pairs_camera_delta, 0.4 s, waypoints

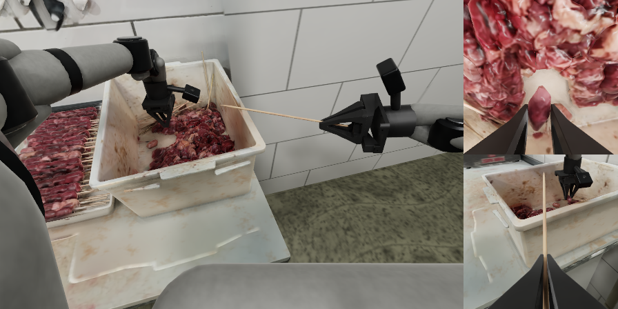R 182 -58 442, -95 1 32, 23 -70 68, 3. L -192 -96 669, 2 70 72, 1 72 -70, 20. Base. Camera 487, -1 -70 -72

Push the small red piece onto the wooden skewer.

R: position x=+0 y=+0 z=+0 grip=-3 | L: position x=+21 y=-47 z=-71 rotation rx=+0.5 ry=+1.6 rz=+3.4 grip=-7 | base forward=+0 left=+0 turn_left=+0.0
